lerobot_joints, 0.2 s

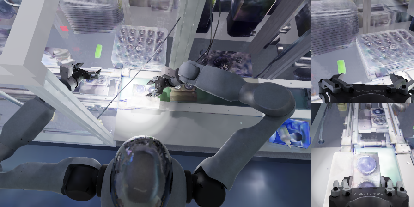R joints -120 -57 75 100 83 -11 -33, 452 36 76, 2 65 -76, 100 -2 0, 63. L joints 86 -1 -54 -118 -95 31 -15, 541 326 137, 78 -21 -59, -27 -96 -2, 101. Camera 23 -21 1061, 34 1 -94, 6 -100 2
{"right_j1.pos": -119.6, "right_j2.pos": -56.8, "right_j3.pos": 74.9, "right_j4.pos": 100.0, "right_j5.pos": 82.9, "right_j6.pos": -10.6, "right_j7.pos": -32.9, "right_grip.pos": 62, "left_j1.pos": 86.5, "left_j2.pos": -0.7, "left_j3.pos": -53.7, "left_j4.pos": -118.2, "left_j5.pos": -95.2, "left_j6.pos": 30.8, "left_j7.pos": -15.2, "left_grip.pos": 100}

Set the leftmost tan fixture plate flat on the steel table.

{"right_j1.pos": -118.0, "right_j2.pos": -54.3, "right_j3.pos": 74.1, "right_j4.pos": 106.9, "right_j5.pos": 82.8, "right_j6.pos": -11.4, "right_j7.pos": -29.4, "right_grip.pos": 35, "left_j1.pos": 86.5, "left_j2.pos": -0.7, "left_j3.pos": -53.7, "left_j4.pos": -118.2, "left_j5.pos": -95.2, "left_j6.pos": 30.8, "left_j7.pos": -15.2, "left_grip.pos": 100}
